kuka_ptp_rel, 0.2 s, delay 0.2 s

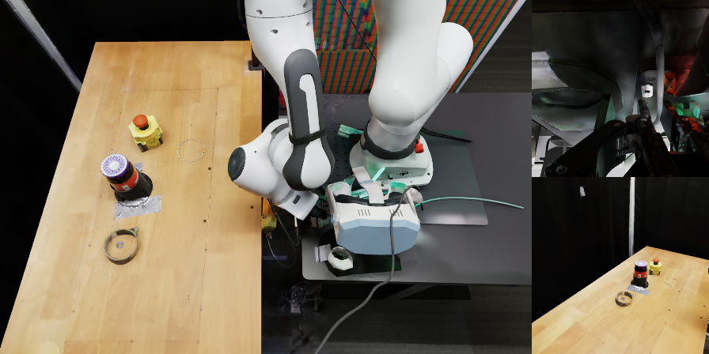R joints -38 33 55 -160 -17 136 -142, 112 156 20, -71 0 -71, 0 -100 1, 18. Camera 266 491 865, 3 -45 -89, -100 -6 0

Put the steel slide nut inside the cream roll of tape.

PTP_REL {A1 0.24, A2 0.01, A3 -0.19, A4 0.00, A5 0.07, A6 0.12, A7 -0.06}
GRIP(18.2)
